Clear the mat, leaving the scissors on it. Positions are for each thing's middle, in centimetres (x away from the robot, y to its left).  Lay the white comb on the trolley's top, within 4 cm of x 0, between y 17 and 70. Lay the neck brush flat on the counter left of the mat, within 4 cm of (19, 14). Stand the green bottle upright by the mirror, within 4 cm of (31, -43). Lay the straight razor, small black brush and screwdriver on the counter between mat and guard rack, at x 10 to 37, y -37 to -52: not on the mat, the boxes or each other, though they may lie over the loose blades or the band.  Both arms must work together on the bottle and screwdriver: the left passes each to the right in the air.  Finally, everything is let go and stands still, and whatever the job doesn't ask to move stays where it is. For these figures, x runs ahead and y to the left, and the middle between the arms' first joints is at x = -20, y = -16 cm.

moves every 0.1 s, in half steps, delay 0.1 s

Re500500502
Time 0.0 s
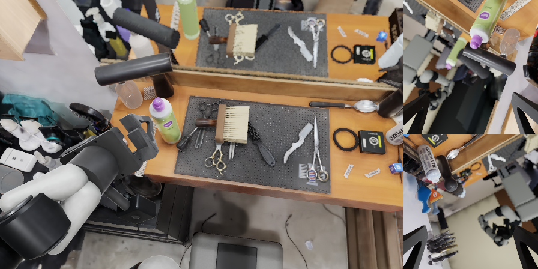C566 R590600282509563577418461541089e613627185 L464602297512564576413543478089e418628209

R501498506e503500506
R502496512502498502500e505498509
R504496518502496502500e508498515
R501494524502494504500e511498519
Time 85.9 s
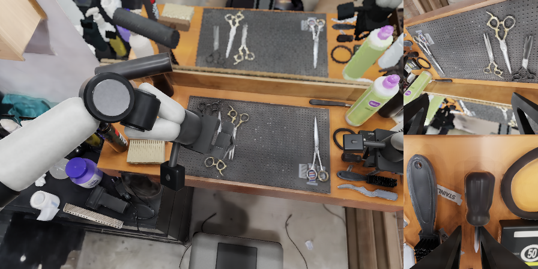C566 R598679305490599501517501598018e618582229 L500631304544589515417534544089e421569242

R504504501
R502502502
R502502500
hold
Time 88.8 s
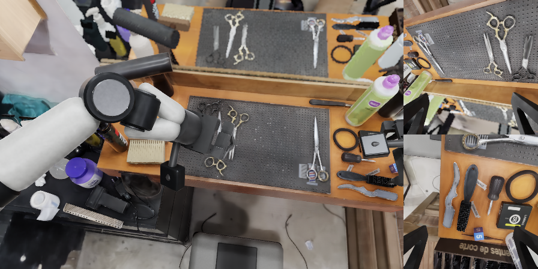C566 R593650296491600500501500600089e615568212 L500631304544589515417534544089e421569242

hold
hold
hold
hold
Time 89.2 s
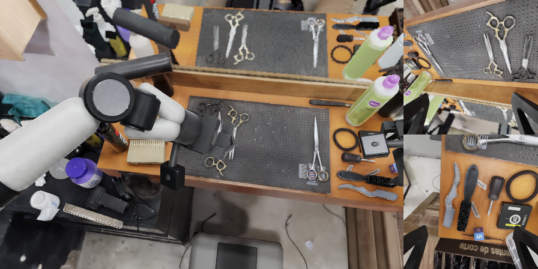C566 R593650296491600500501500600089e615568212 L500631304544589515417534544089e421569242

hold
hold
hold
hold
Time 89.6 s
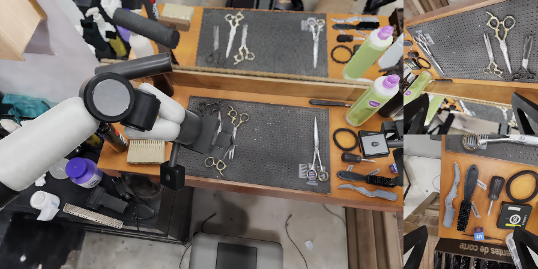C566 R593650296491600500501500600089e615568212 L500631304544589515417534544089e421569242

done
